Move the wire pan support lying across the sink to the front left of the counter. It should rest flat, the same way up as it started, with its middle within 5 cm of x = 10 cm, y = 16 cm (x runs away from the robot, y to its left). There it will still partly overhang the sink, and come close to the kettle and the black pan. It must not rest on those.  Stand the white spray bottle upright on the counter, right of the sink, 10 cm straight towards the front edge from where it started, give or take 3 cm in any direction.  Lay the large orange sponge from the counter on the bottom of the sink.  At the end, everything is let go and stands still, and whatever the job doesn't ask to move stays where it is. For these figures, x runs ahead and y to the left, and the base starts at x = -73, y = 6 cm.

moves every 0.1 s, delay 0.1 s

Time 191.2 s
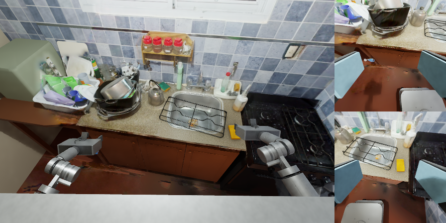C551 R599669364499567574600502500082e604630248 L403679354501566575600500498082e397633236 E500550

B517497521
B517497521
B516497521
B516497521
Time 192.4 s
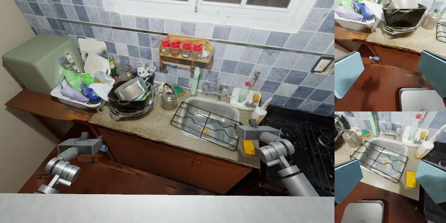C551 R597673363498567574600502500082e603634247 L402683352501566575600500499082e396637234 E500550

B517498521
B518498521
B518498521
B518498521
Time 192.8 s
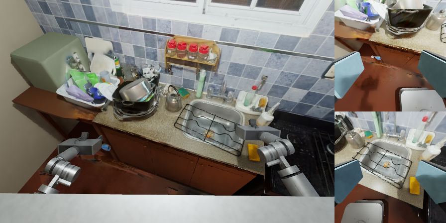C551 R600671371498567574600502500082e607632255 L405681360501566575600500499082e400635242 E500550

B517498521
B517498521
B517499521
B517499521
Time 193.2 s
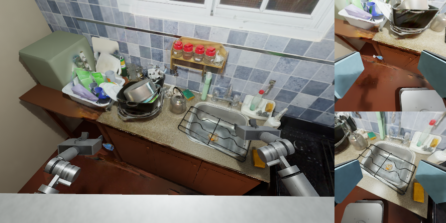C551 R599675366498567574600502500082e605637249 L403686354501566575600500499082e398640236 E500550

B517498521
B517498521
B517498521
B517498521
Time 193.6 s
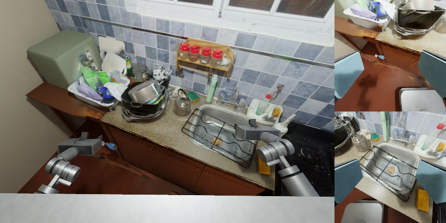C551 R594672367498567574600502500082e600634251 L398682356501566575600500498082e393637238 E500550

B518498521
B518498521
B518498521
B517498521
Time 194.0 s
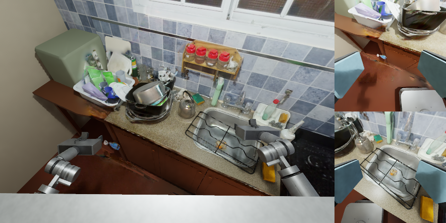C551 R598672370498567574600502501082e605633254 L403682358501566575600500499082e398636240 E500550

B517498521
B517498521
B517498521
B517498521
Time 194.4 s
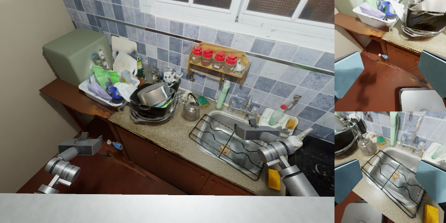C551 R598672364499567574600502499082e603634248 L403683354502566575600500498082e396637236 E500550

B517498521
B517498520
B518498521
B518498521
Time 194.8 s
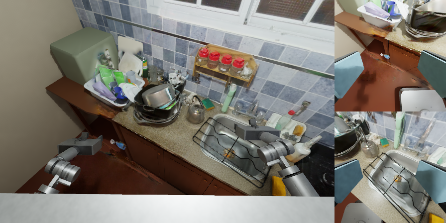C551 R596676365499567574600502500082e602637249 L401686355501566575600500498082e395640237 E500550

B518498521
B517498521
B517498521
B517498521
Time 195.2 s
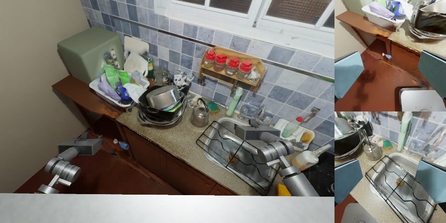C550 R598671369497567574600502501082e606633253 L403681355500566575600500500082e399635237 E500550

B517498521
B517498521
B517498521
B518498521
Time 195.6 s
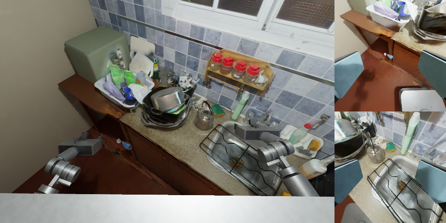C550 R598674366498567574600502500082e604636250 L403684356501566575600500498082e397638238 E500550

B518498521
B518497521
B518497520
B517497521
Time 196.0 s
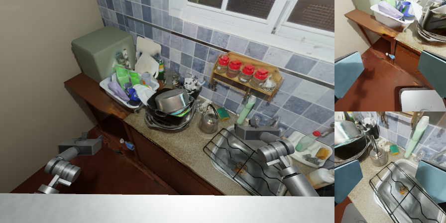C550 R599671371498567574600502501082e606632255 L403681358500566575600500499082e399635240 E500550

B517498521
B517498521
B517498521
B517498521
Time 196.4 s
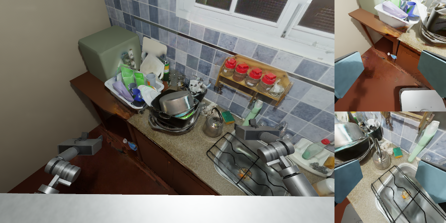C550 R597671367500567574600502498082e601633251 L401681360502566575600500496082e394635242 E500550

B517498521
B517498521
B518498521
B518498521
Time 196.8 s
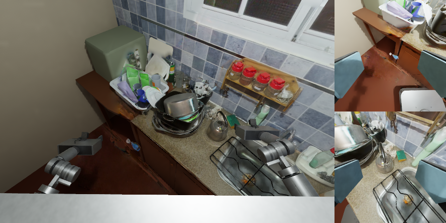C551 R599671367498567574600502500082e605633250 L403681355501566575600500499082e398635237 E500550

B513498515
B509499509
hold
hold
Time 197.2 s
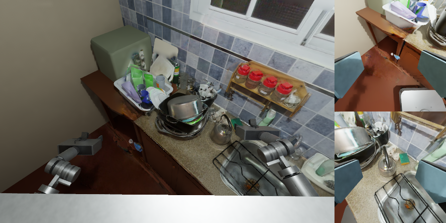C550 R599670364498567574600502501082e606631248 L404680352501566575600500499082e399634234 E500550

hold
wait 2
R504507497498502501500e501500500
R517529488492509505500e502500500
R531554476486517510500e504500499
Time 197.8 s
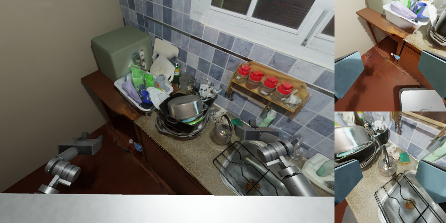C550 R601674365500569572600504496082e605633250 L404681357502566575600500497082e397635239 E500550

R542572461481524512500e506500499
R547580446477530513500e508499499
R546580434476533513500e508499499
R541571429478533512500e507500498
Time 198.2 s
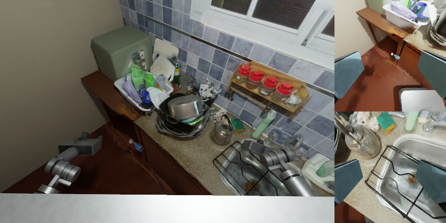C550 R617706346508588547588516456082e607633249 L404681357502566575600500497082e397635239 E500550

R532558432481530510500e506500498
R522543443485525507500e505500499
R512524465491515503500e503500499
R504508486497505501500e501500499
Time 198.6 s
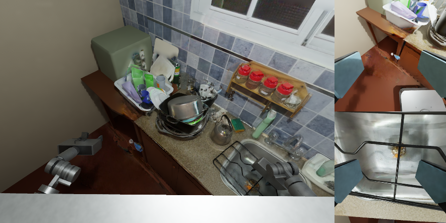C550 R629728319509598519561510422082e609633249 L404681357502566575600500497082e397635239 E500550

R501501497
hold
hold
hold
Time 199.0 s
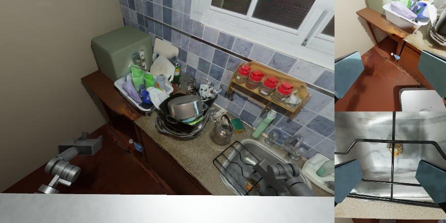C550 R630729318508598518559510420082e610632249 L404681357502566575600500497082e397635239 E500550

R500503501e499499503
R501511502e499498509
R501520501e499497515
R502524501e498496519
R501523499e498495520
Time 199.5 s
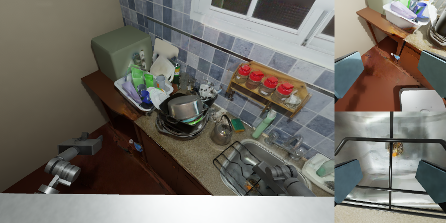C550 R631735318509598518559509420082e609632252 L404681357502566575600500497082e397635239 E500550

R500519498e498495517
R501512498e499496511
R500504499e500498505
hold
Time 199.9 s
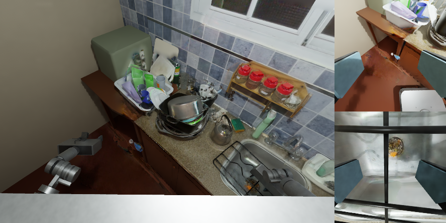C550 R631742317509598518559509420082e609630258 L404681357502566575600500497082e397635239 E500550

hold
hold
hold
R500500500500501500460
R500500500500500500460
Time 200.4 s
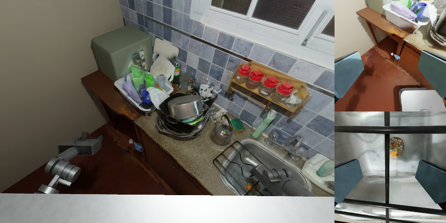C550 R631742317509598518558510419075e609630258 L404681357502566575600500497082e397635239 E500550

R499500500500500500460
R500500500500500500460
R500500500500500500462
R500499501500500500479
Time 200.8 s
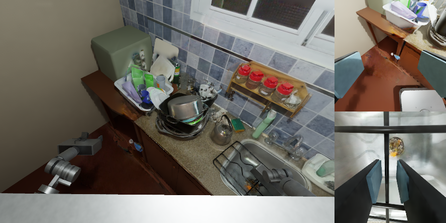C550 R631742318508598518558510419013e609630258 L404681357502566575600500497082e397635239 E500550

hold
R500500500500500500495
R500500499500500500495
R500494500
R500488500
R500486500
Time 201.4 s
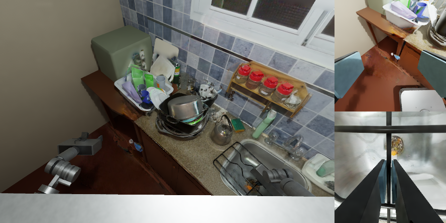C550 R630741316508598517558509419006e609631256 L404681357502566575600500497082e397635239 E500550

R500485501
R501486501
R501492501
R500498500
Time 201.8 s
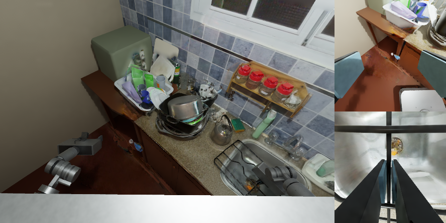C550 R630735317508598517558509419006e609632252 L404681357502566575600500497082e397635239 E500550

hold
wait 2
R497499497500499499495e499501495
R485500486500497498495e497503481
R469500474500495498495e495505467
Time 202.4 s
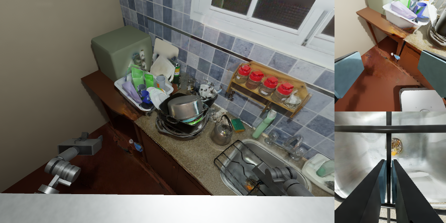C550 R629735316509598518559509420006e609632249 L404681357502566575600500497082e397635239 E500550

R454500467500494500495e494504460
R450499467500494502495e494502463
R463500474499496502495e495501474
R484500489e498500490
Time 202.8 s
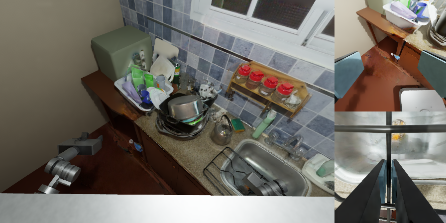C550 R611734304507598518565509425006e607634235 L404681357502566575600500497082e397635239 E500550

R497500498
hold
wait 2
R491501504500499501495e498500505
R467506515499497502495e489500521
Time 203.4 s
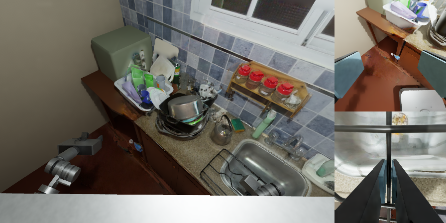C550 R609735302507598517565509425006e605634235 L404681357502566575600500497082e397635239 E500550

R445509529499496503495e479499539
R435505539500495502495e472495549
R444498542501494499495e471491550
R461494539502495497495e475489543
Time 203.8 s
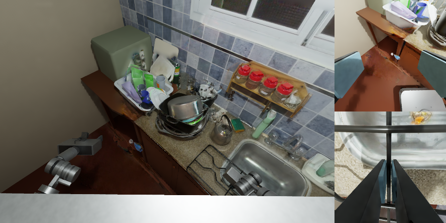C550 R590738312503599516568510428005e599633247 L404681357502566575600500497082e397635239 E500550

R479493528502497498495e484491528
R492496512e493496511
R498499502
hold
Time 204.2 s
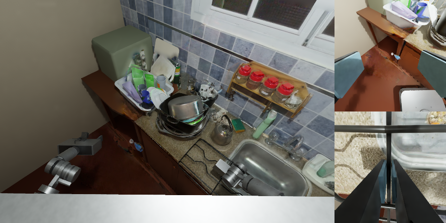C550 R580736323505598518572509432006e592630259 L404681357502566575600500497082e397635239 E500550

hold
hold
R500505500
R500510500500501499495
R500510500
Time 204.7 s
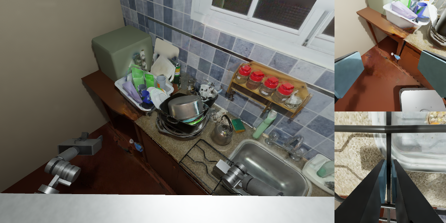C550 R580738323505598518572509431006e591630260 L404681357502566575600500497082e397635239 E500550

R499508501
R500506501
R500504500
R499503500
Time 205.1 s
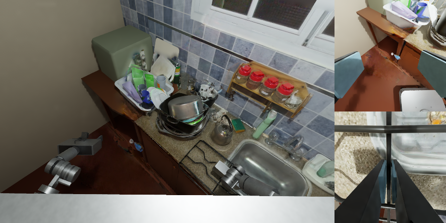C550 R580741323506598518572508431006e588628263 L404681357502566575600500497082e397635239 E500550

R499503500
R500502501500500500517
R500500501500500500517
R500500500500500500509
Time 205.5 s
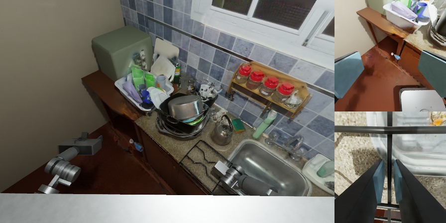C550 R580742324506598519572509431012e587628265 L404681357502566575600500497082e397635239 E500550

hold
hold
hold
R500496500500500500528
R500492500500500500528
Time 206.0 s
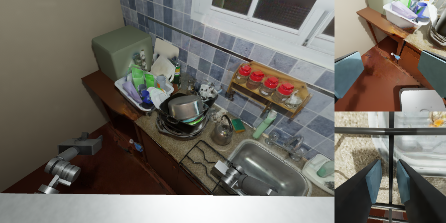C550 R580742324506598519572509431022e587628265 L404681357502566575600500497082e397635239 E500550

R500489499500500500540
R500487499500500500533
R500486499500500500519
R501488500e514502496
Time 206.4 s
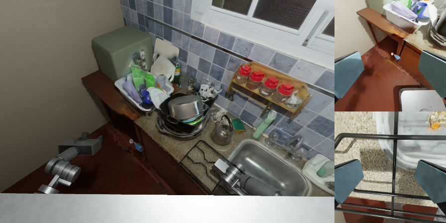C550 R579736325506598519572509431080e591629261 L404681357502566575600500497082e397635239 E500550

R501494500e510500500
hold
hold
hold
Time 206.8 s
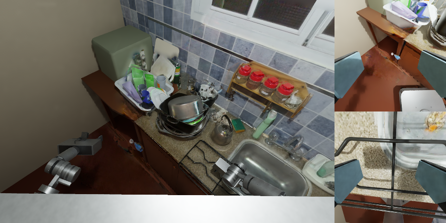C550 R579734324506598519572509431081e595630259 L404681357502566575600500497082e397635239 E500550

hold
R506500499e505500499
R523500497500500501500e520502494
R544498494501500502500e538502486
R561494491e552500480
R568488487501499501500e558495476
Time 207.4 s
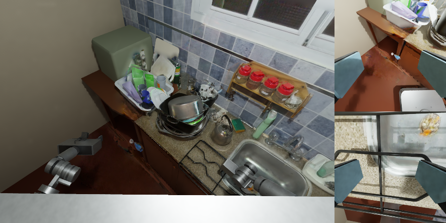C550 R591733323503598520572511432081e605630255 L404681357502566575600500497082e397635239 E500550

R566481487502497501500e559490474
R559478487503496500500e554486475
R545480489502496500500e543485480
R527487492e526489488
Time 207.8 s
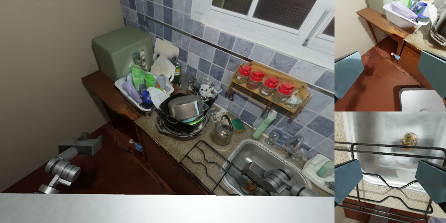C550 R616725317501597523575514435081e626627246 L404681357502566575600500497082e397635239 E500550

R511494497e510496495
R502498500
hold
hold
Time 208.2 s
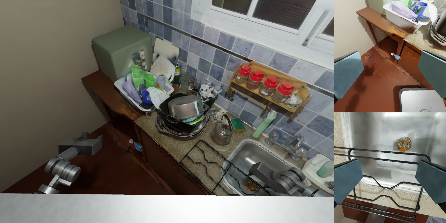C550 R621723316501597523575515436081e632624243 L404681357502566575600500497082e397635239 E500550

hold
R506505491e503499493
R521516467497498501500e509497479
R541525436494498501500e516493464
R559527414494499499500e521487451
R572522400494498497500e523481446
